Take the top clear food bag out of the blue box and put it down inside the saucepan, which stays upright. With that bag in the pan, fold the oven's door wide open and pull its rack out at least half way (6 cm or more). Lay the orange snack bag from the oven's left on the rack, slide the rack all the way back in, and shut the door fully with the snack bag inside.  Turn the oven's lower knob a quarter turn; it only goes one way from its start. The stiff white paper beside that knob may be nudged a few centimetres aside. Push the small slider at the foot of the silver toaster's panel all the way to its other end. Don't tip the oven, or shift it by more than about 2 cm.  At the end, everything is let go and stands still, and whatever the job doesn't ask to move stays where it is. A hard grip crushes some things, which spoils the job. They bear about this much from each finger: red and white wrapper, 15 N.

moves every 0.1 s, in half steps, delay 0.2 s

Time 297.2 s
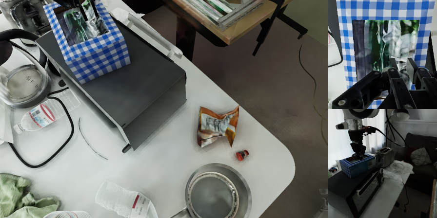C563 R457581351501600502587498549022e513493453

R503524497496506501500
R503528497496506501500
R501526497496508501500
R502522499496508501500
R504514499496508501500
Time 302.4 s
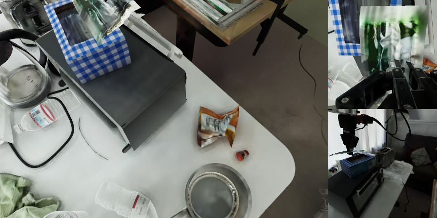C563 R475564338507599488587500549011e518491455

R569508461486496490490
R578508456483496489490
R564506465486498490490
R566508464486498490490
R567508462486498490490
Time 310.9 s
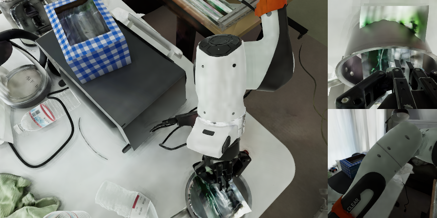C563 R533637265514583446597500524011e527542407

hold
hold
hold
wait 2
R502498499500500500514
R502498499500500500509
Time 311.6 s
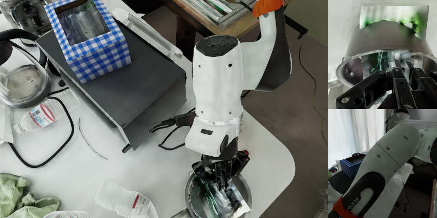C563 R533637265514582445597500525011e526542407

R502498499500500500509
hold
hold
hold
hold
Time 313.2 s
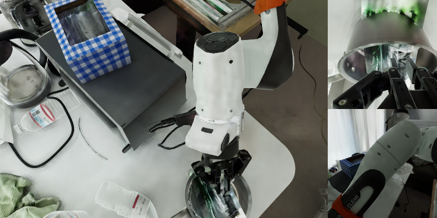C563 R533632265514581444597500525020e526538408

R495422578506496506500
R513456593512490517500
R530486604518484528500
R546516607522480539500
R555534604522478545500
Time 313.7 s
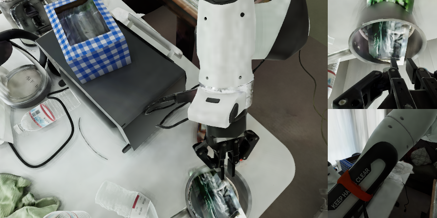C563 R532619272512582445596504527020e528525414

R556542599522480545500
R554544595522480545500
R550544595522482545500
R545540592520482546500
R543538593520482544500
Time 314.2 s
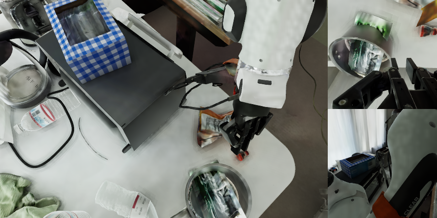C563 R543624287497589455587525543020e541517420

R542536596519484542500
R533530582516488533500
R528528581512490530500
R522524577511490526500
R518522576509492525500
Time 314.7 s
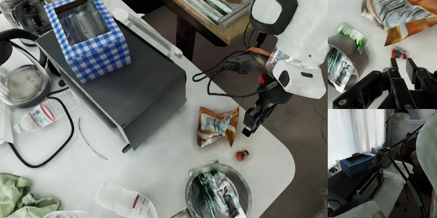C563 R553631300480591463574539555020e554514424

R515518567507494519500
R512514559505496515500
R507510551505498513500
R503506546504498511500
R501504540504498511500
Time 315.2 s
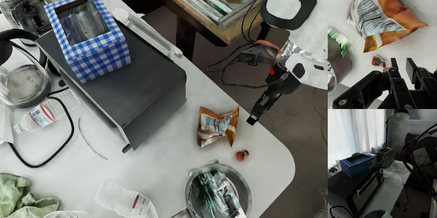C563 R558635310473590465566544561020e560513428

R502504537501500510500
R502504535501500510500
R502504535501500510500
R502504535501498510500
R500502530501500508500
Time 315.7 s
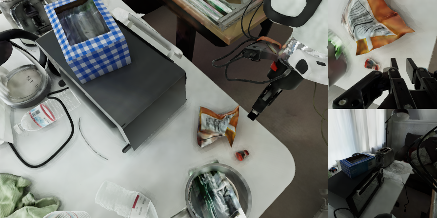C563 R560636314470589466564545562020e562512430

R498500524501500508500
R495498521502500506500
R493498517500500506500
R493498517
R493498517
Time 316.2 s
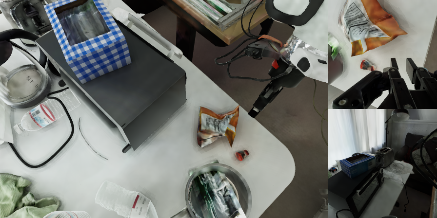C563 R561637316469589467563545563020e563512431

R495498517
R498498511
R500498506
hold
hold
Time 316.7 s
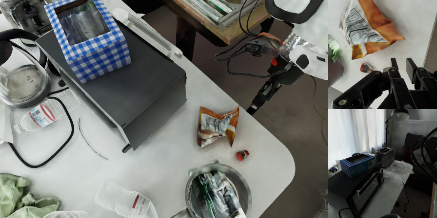C563 R560636318467588467562547563020e563511431

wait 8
R493526498
R485550499
R473558501
R463560498
R458546502
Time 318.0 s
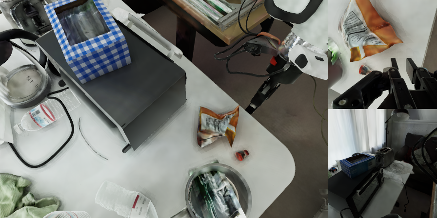C563 R559639320466588468562547563020e563511431

R456532509
R457518517
R460510525
R459504527
R459500529
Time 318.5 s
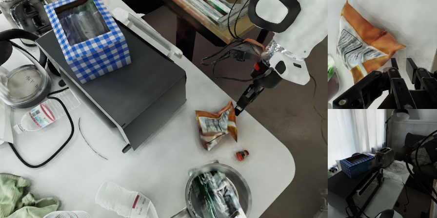C563 R551646322465588468561548563020e563513429

R457494528
R456492526
R476482529
R499472534
R507448544503498490500
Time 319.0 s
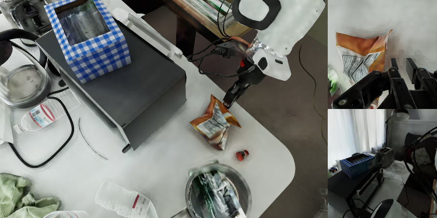C563 R543647326465588467561548563020e561511430

R506428553507498489500
R482396570512498485500
R463372583519496481500
R452356593521496476500
R447350597522496471500
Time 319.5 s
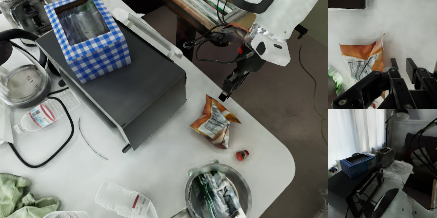C563 R542638332467589470563545563020e555503437

R440352597520496472500
R437360594517496475500
R420380581511494482500
R406396564504494488500
R404424546497496492500
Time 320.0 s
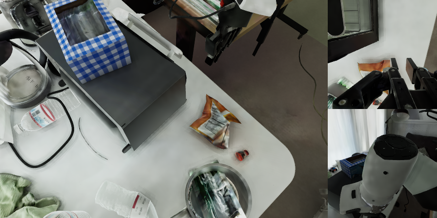C563 R526610348477596482567529568020e534488459

R409446530495496498500
R419462517494494500500
R434470510494494502500
R457476504494494502500
R464478500494494502500
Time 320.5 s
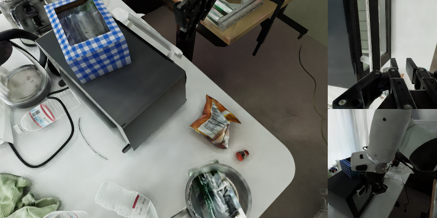C563 R510600354479596481568529567020e525485472

R468478499494494502500
R468478499494494502500
R468478499492492503500
R470478498492492501500
R474478498494492500500
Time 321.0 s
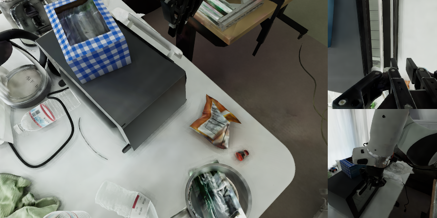C563 R504598355476595480568531567020e524485474

R476480498494494500500
R476478498494494500500
R478480497494494500500
R484482497494492500500
R488484496494492500500
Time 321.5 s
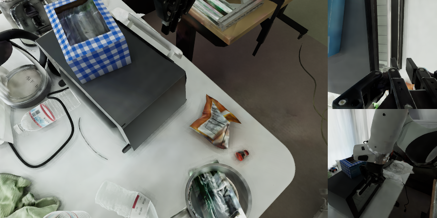C563 R500597356475595479568532566020e523485475

R492486496496492499500
R494486496495494498500
R494486496495494498500
R494486496495494498500
R495488498496494499500
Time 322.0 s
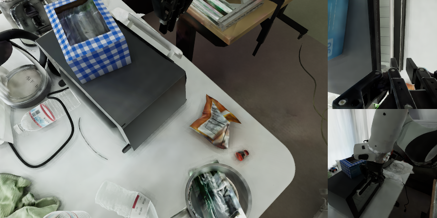C563 R499596356475594478567533567020e523485476

R498492501
R503496501
R504500501
R504502499
R503502497
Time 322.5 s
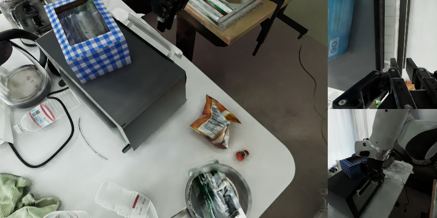C563 R498594355476594476565534568020e522485478

hold
hold
hold
R497502497
hold
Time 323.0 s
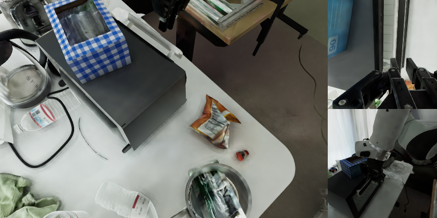C563 R498594355476594475565534568020e522485478

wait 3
R496518495500502500515
R493534492500502500515
R492548490500502500515
R492560488
R492560490
R495554491
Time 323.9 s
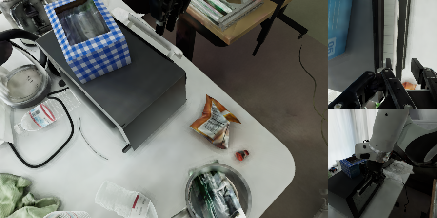C563 R498597355476594475565535568035e523485476

R495538493
R497524497
R516518516494504502500
R536516536487504506500
R553522556481504513500
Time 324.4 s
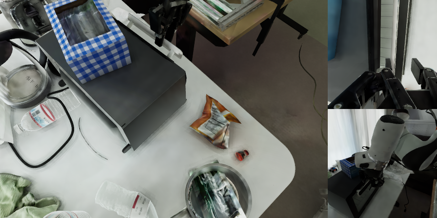C563 R497605354475594476564535569036e525485470

R571526575479502514500
R576532586479502514500
R574532586477500514500
R566536581477502514500
R559540573477502514500
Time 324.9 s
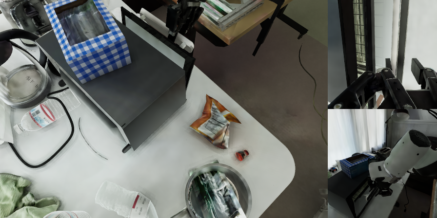C563 R506611361464587466559549564036e525485473

R550546565476502517500
R541548558477502519500
R537556551475504519500
R533562541476504521500
R530572532476502521500
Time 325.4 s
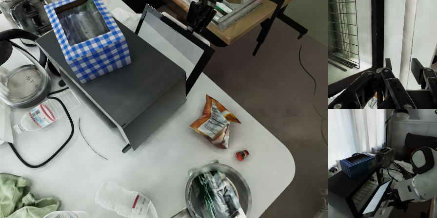C563 R517622374456578455553563557036e528485474

R531582523476502521500
R526586514477500521500
R522588509477500521500
R515584501477500521500
R513580494479498518500
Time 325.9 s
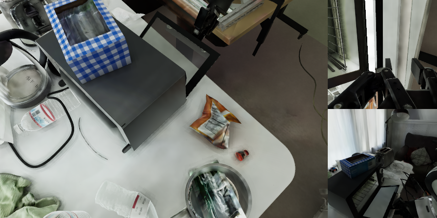C563 R523637383446564446544577546036e537488460

R522548497482498515500
R528518503486498509500
R532492506489498506500
R537466521491500503500
R540450535492502503500
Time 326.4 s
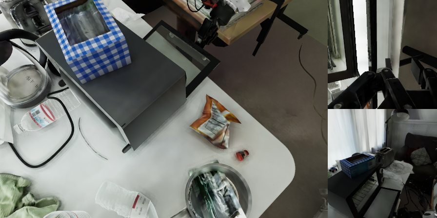C563 R527648386442556441537583541036e546495445

R528452533492502503500
R515454524492500503500
R499460515495500504500
R491466511495502504500
R491472510495502504500
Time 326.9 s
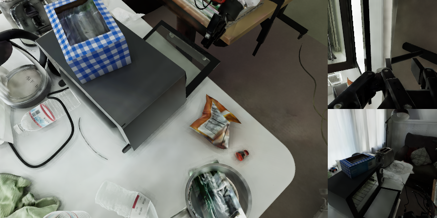C563 R533645389443555440538583540036e548494448

R491474510498502505500
R494476508
R498482505
R498488501
R497494499
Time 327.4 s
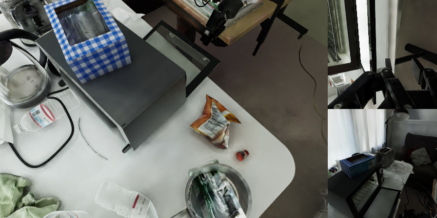C563 R532642390441553439537585539036e547492451

hold
R499504498
R499506498
R502506499
R502506499
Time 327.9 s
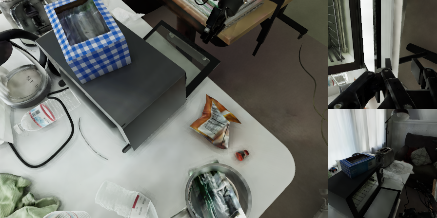C563 R532641390441553439536585538036e545491454

R502506499
R502506499
R502506499
R502506499
R485476488501500497500
R469446477502500495500
R446406461506500492500
R430370450507500489500
R420374447504498488500
R415390451502496489500
R418418459501496491500
